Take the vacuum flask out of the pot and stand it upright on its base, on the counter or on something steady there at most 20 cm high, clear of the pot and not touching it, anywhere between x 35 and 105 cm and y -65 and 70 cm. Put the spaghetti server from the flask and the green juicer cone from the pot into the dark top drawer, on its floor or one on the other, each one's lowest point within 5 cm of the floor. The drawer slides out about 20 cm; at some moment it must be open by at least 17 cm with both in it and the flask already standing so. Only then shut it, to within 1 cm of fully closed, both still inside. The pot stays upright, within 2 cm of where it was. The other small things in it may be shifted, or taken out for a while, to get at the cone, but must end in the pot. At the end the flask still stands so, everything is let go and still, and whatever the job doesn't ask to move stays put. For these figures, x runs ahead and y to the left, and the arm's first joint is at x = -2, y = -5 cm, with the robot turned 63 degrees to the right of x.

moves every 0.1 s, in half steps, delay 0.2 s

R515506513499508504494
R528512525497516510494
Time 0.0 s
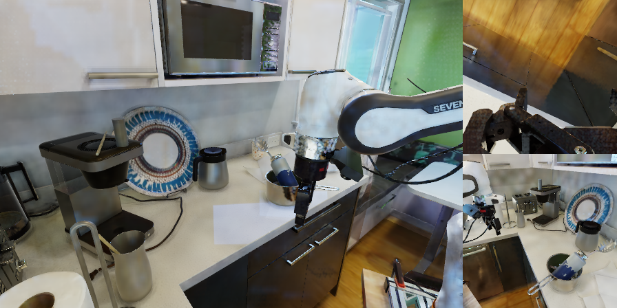C521 R547586376498600502457501410088e658507325

R555522547494532519500
R577528564492544527500
R597532574490552535489
R605534576488554540489
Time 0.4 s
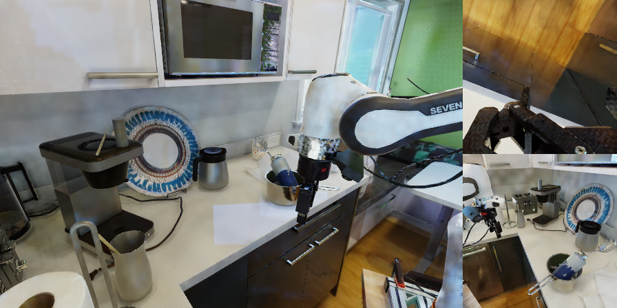C521 R553589382494600500447497415082e662509323

R605536574488556542491
R604536572489556545500
R602536571491558545500
R600536573493558546500
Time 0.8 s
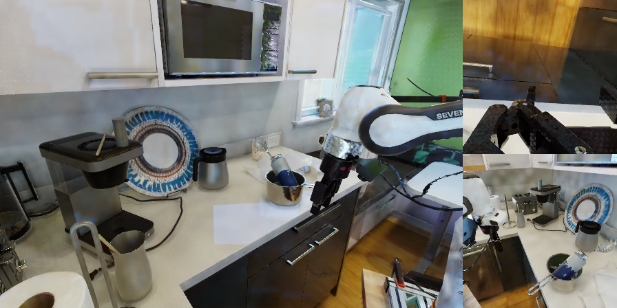C521 R569595396477597497427481434071e671515315

R597536574494558548488
R596536578498560549488
R595536580500560550491
R597536580502562551500
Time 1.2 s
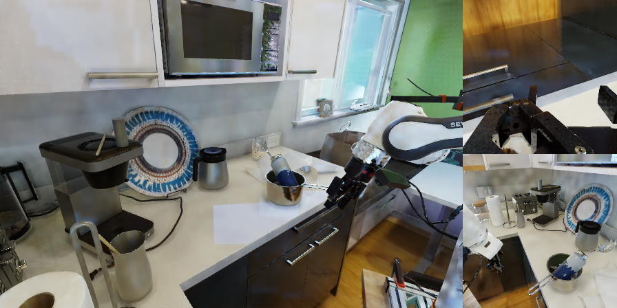C521 R585601409456590504417461461059e675522305

R597536582502564549500
R599536583502564549500
R601536584499564546486
R604540587498562541486
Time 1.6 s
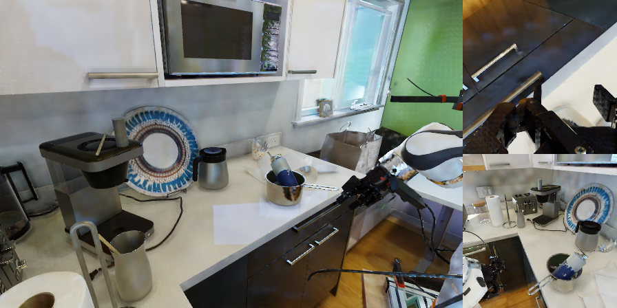C521 R602607423438574524422437493058e676527299

R607546590492562535489
R609552592489560530500
R601566604484558525500
R595578617482556520500
